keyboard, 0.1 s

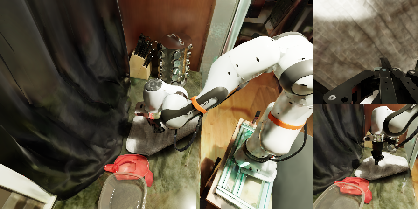R -9 801 474, 1 100 0, 62 0 -78, 0. Camera 880, 0 78 63, 100 0 0

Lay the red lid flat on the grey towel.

> a5 r3 s4 e2 z26
